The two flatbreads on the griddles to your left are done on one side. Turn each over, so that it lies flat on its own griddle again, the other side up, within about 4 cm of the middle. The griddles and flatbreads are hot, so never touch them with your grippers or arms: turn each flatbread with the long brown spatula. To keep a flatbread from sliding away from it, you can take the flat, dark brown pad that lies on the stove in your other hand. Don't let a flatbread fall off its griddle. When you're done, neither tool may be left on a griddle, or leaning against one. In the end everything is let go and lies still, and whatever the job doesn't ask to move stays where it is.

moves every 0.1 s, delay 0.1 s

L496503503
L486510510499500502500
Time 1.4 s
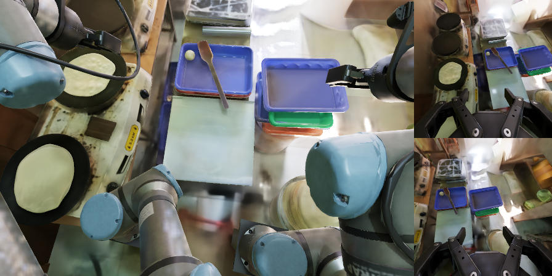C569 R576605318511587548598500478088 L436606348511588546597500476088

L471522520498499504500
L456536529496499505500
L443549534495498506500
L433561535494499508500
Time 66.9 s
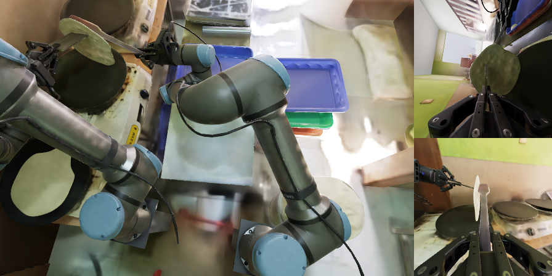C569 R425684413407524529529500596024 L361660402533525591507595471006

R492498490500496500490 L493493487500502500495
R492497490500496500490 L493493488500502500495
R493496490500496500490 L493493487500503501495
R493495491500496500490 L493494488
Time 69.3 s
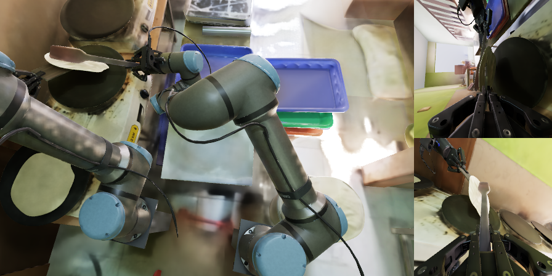C569 R414689403408530524509458590024 L347670379539534585490594467006

R499512503502497495490 L502517495500497503495
R499512503502497494490 L501517495500497503495
R499511503502497494490 L502517495500496503495
R499509503502497495490 L502516495500497503495
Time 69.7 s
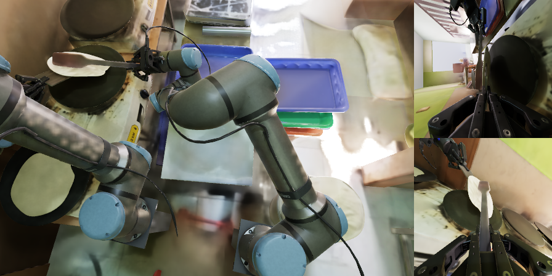C569 R413693404409535521503455589024 L347675377535537586486593466006

R499508502498498495490 L502517497500497502495
R499508501494499495490 L501517498
R499508501491499495490 L501518498
R499507501491499495490 L501517498500499500495
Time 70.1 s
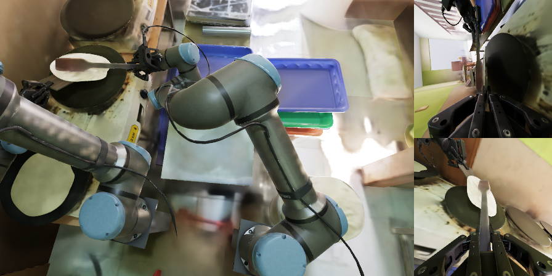C569 R413696405411542517497457590024 L347681376530538588484593466006

R499507501491499495490 L501517499501498501495
R499507501492499495490 L501517499
R498507501492499495490 L501516497500498500495
R498507500492499495490 L500516496
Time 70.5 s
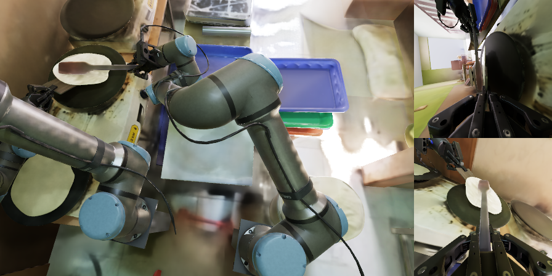C569 R412699405414550510493469595024 L347687375528537588483593466006

R499508499492500496490 L498513491498499500495
R499508498493500497490 L496510488498500501495
R499508498493500497490 L495507485497500501495
R499509498493500496490 L495506486497500501495
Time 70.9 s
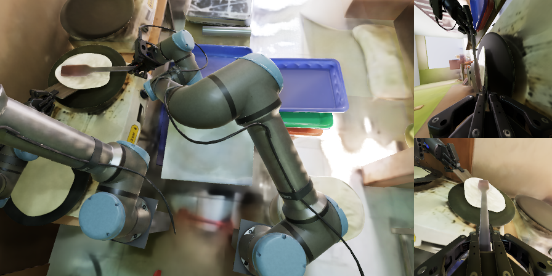C569 R412701405416554505492478597024 L346691372527539588483592464006

R499510498494501496490 L495506486497500501495
R499511498496501496490 L495506486497500502495
R498509498498501497490 L495506486497500502495
R498509498499501496490 L495506486497500501495
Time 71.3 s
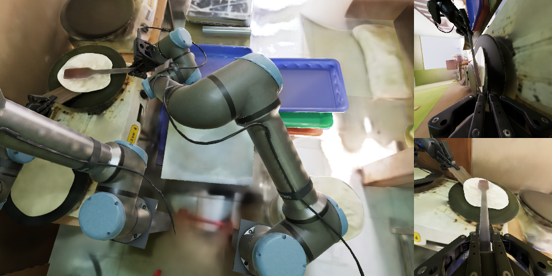C569 R412703405419558502492485598024 L345693368527543586482590461006

R498507498500501497490 L494504486497500501495
R499506498500500497490 L494502486
R500500498 L494497487
R500497498 L495495487
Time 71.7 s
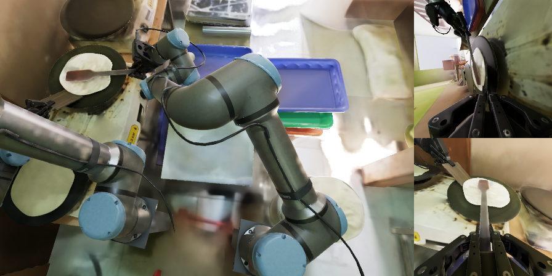C569 R411705405421561503492485599024 L343695363526546585480588458006

R499492499 L496489491
R500492499 L498487494
R500490499 L499484497
R500489499 L499484497
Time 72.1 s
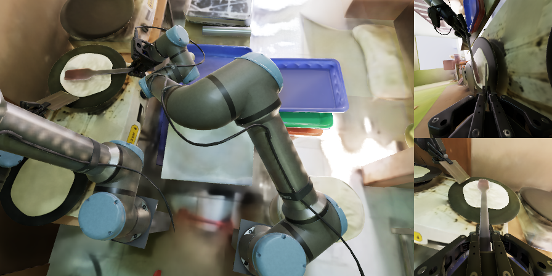C569 R411703405421562502492486599024 L341691359526546585480588458006

R500490499 L499484498
R500490499 L499484498
R501491499 L499484497
R501494499 L499488498
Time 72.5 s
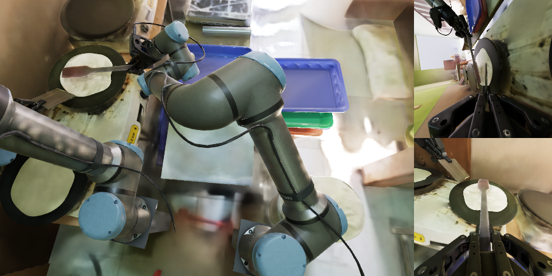C569 R411698405421561502492485599024 L341685358526546585480588458006

R501494499 L499489498
R500492499 L499488498
R500490499 L499484497
R501492499 L499486498
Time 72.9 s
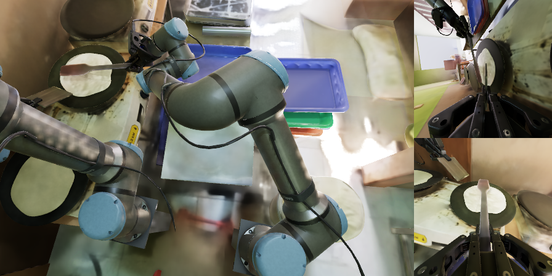C569 R412695405421561502492485599024 L341680357526546585480588458006

R501496499 L500492499
L500498499
hold
hold
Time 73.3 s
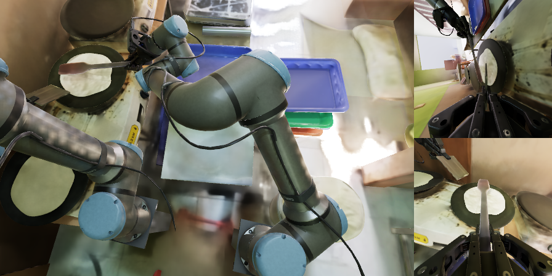C569 R412693405421562502492485599024 L341677357526546585480588458006

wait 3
R514505508500507499490
R547513524500521498490
R579516537501534498490
R576511532501532499490
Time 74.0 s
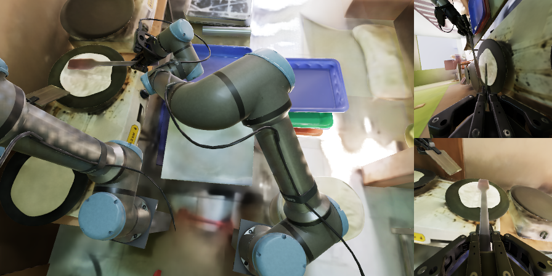C569 R422696409424563514507485599024 L341677357526546585480588458006

R541504516501517500490
R510500504500505500490
hold
hold
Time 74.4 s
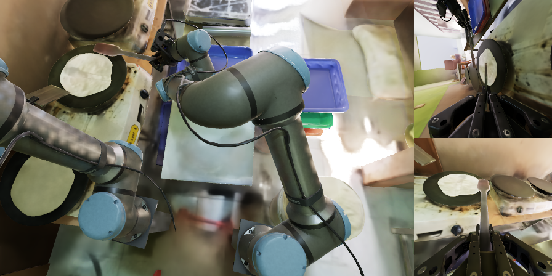C569 R437698415429563531527485595024 L341677357526546585480588458006

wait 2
R504502501500502500490
R518510503499507500490
R539520503498515500490
R561528503497524501490
R576530500497530502490
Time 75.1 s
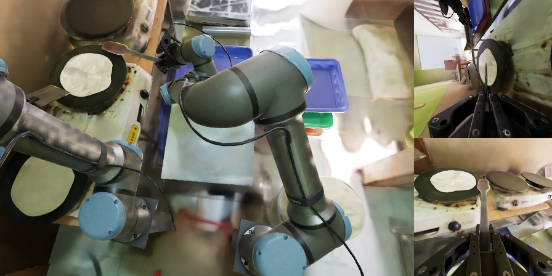C569 R445703416433564538539486591024 L341677357526546585480588458006

R587528496497534504490
R594524490497535505490
R595519484498535506490
R590512480499533507490
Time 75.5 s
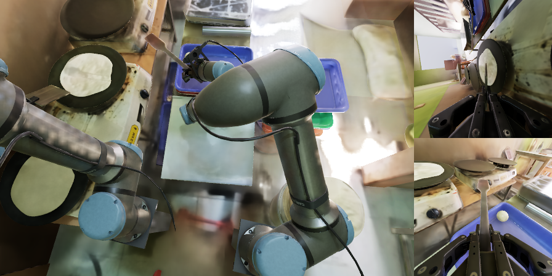C569 R477713414451563561574492567024 L341677357526546585480588458006

R579506478501529507490
R563502480501522506490
R540500486501514504490
R518499494500506502490
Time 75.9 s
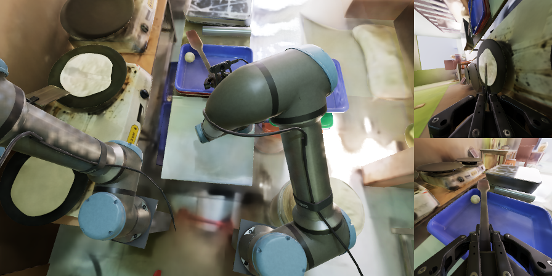C569 R504715406470560574592499539024 L341677357526546585480588458006

R505499499
R501500500
hold
hold
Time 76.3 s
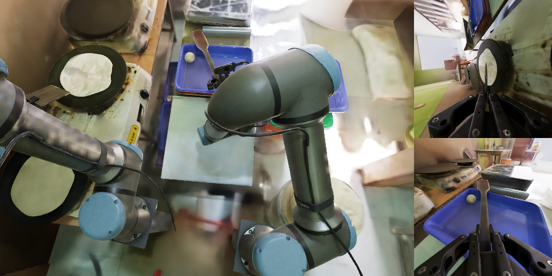C569 R506715405471559575593500536024 L341677357526546585480588458006

L503502501498502501495
L512507503495508503495
L524514506491517507495
L537518505489527510495
L547520501487535512495
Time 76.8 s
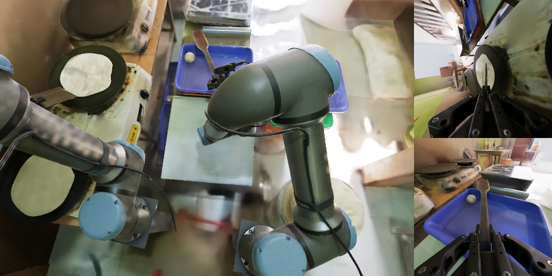C569 R506715405471559575593500536024 L346681358534554577470584455006

L553517494487542512495
L555511487487547512495
L553504480489551510495
L548496475491551508495
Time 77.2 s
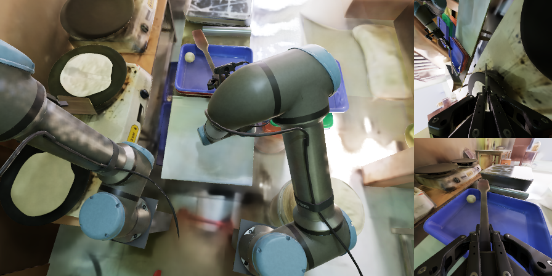C569 R506715405471559575593500536024 L365686355557571541436570468006

L540490473493548505495
L530487475495542503495
L520487480497533501495
L511490487498521500495
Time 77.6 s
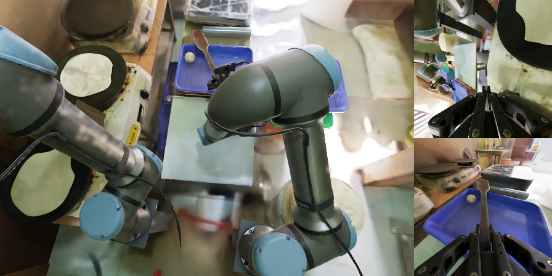C569 R506715405471559575593500536024 L379683345564577498423564505006

L505495494499509500495
L502498499
hold
hold
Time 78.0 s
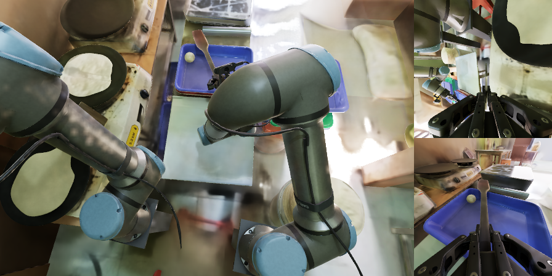C569 R506715405471559575593500536024 L381682343563577488425564514006

hold
R500504500 L500505501
R500508500 L500511501
R500511500 L500516501
R500510501 L501517500
R500510501 L501516500
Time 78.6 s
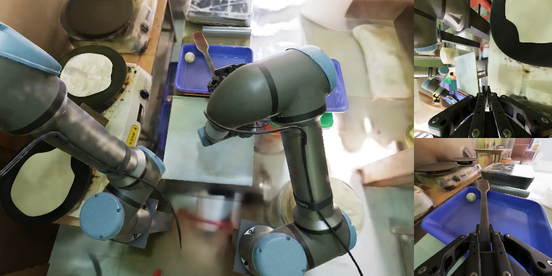C569 R507718405471559575593500536024 L381685343563577489424564514006

R500510501 L501516500
R499511501 L500516500
R499511501 L500517500
R499508501501500500532 L500517500
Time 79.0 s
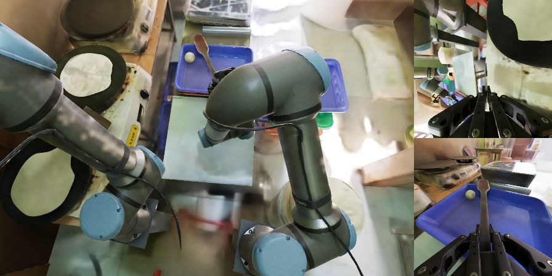C569 R507722405472559575593500535024 L381691343563577489424564514006

R499505501501500500532 L500517500
R499503500500500500532 L500516500
R499501500500500500522 L500516500
R499500500500500500509 L499513500500500500531
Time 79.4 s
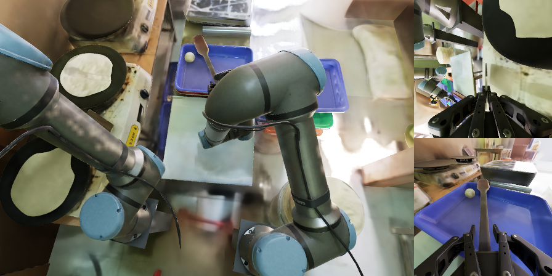C569 R507724405472559576594499535046 L381696343563577489424564514006

L497511501500500500531
R499495499 L495509501500500500531
R499489498 L494509501500500500517
R500485498 L493510501
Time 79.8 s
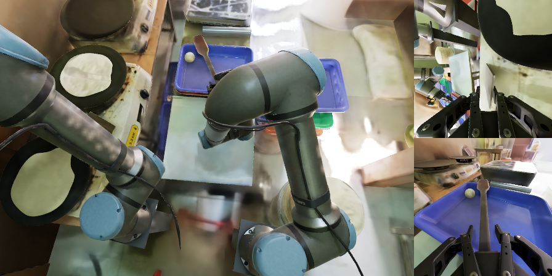C569 R507723405472559576594499535056 L380701343563577489424564514035

R500484498 L493511501
R500485498 L492513501
R500484498 L492513501
R500485497 L492513501
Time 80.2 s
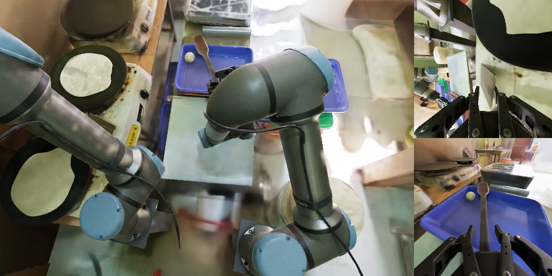C569 R507719404472559576594499535056 L378704343563577489424564514037

R501484497 L493513501
R501485496 L494514501
R501484497 L494514501
R501485496 L494514500
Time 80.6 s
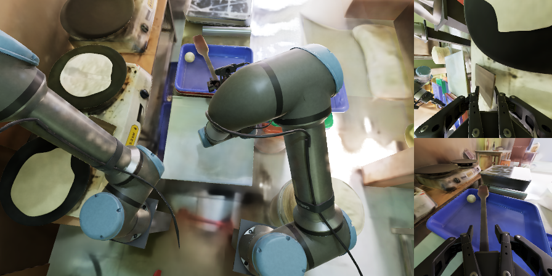C569 R508713403472559576594499535056 L376710344563577489424564514037

R501485496 L494514500
R501485496 L491509501
R501485496 L488504502
R501485497 L485500502
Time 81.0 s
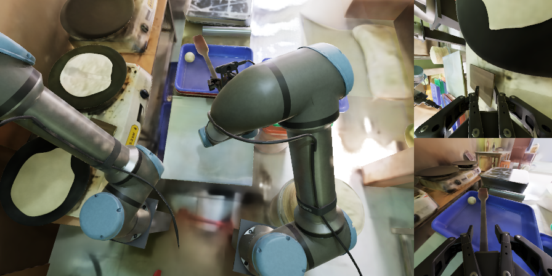C569 R508708402472559576594499535056 L374714344563577489424564514037

R501486496 L487501502
R500490498 L490500501
R500491498 L493499501
R500491498 L493497501
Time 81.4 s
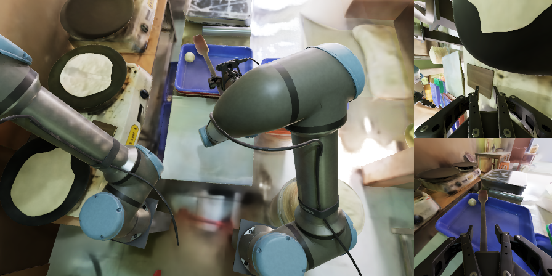C569 R509704400472559576594499535056 L370714345563577489424564514037

R501489497 L493497501
R500493498 L494495500
R500497500 L496494500
R499499500 L497493500
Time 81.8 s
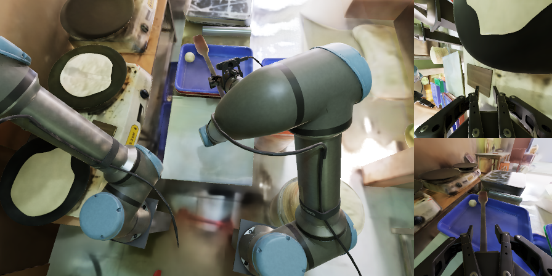C569 R509701400472559576594499535056 L368712345563577489424564514037

L496493501
L496494500
L496494501
L497494500
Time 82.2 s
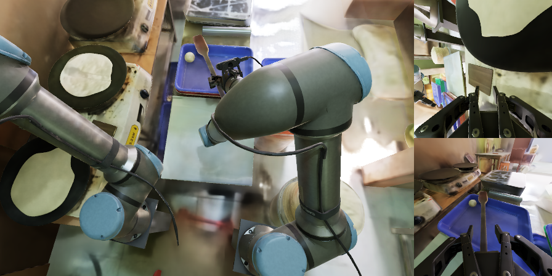C569 R509701400472559576594499535056 L367710345563577489425564514037

L497494501
L497495500
L497496500
L498497500
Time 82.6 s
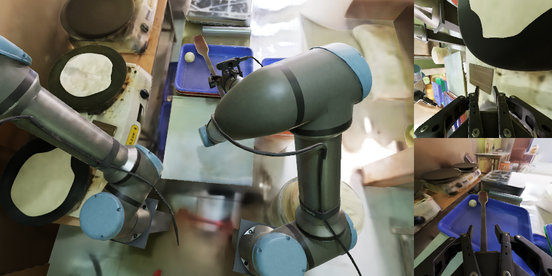C569 R509701400472559576594499535056 L367709346563577489425564514037

L498497500
L497496500
L497496501
L497496501
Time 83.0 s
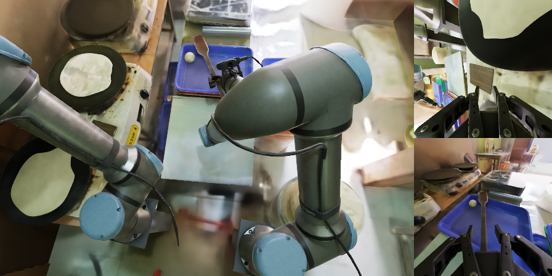C569 R509701400472559576594499535056 L366708345563577489425564514037

L498496500
L498496500
L498496500
L497497501
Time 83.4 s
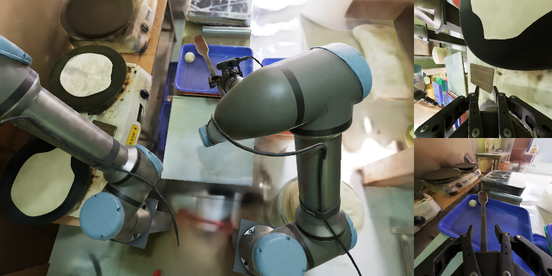C569 R509701400472559576594499535056 L366707346563577489425564514037

L497496500
L497496500
L498497500
L498499500
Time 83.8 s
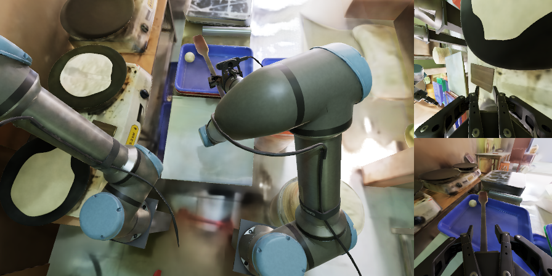C569 R509701400472559576594499535056 L366706346563577489425564514037

hold
hold
hold
hold
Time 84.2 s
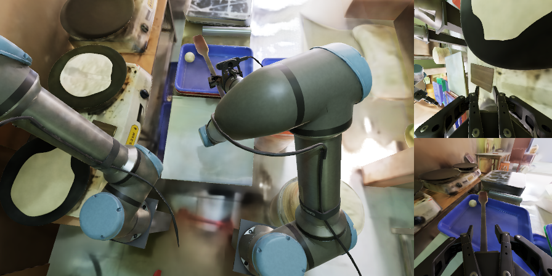C569 R509701400472559576594499535056 L365706346563577489424564514037

hold
hold
hold
hold
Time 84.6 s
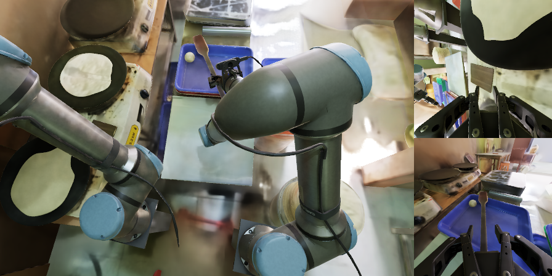C569 R509701400472559576594499535056 L365706346563577489424564514037

hold
hold
hold
hold
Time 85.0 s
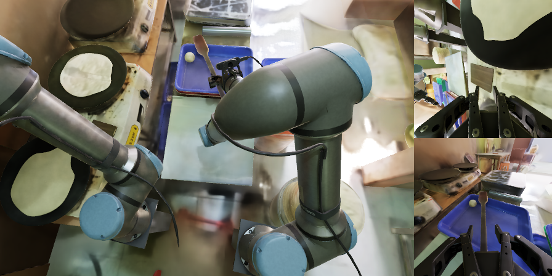C569 R509701400472559576594499535056 L365706346563577489424564514037

done
